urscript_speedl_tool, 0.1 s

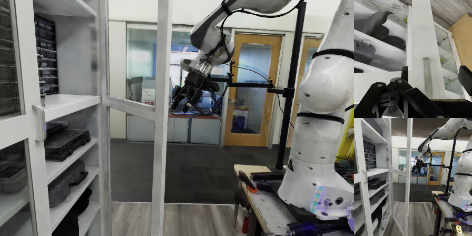R 13 125 797, -43 85 -30, 59 1 -81, 71. Camera 346, 1 20 98, 100 -5 0

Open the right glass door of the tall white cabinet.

speedl(in_tool([-0.002, -0.001, -0.005, 0.00, 0.00, 0.00]), a=5)
rq_move(51)
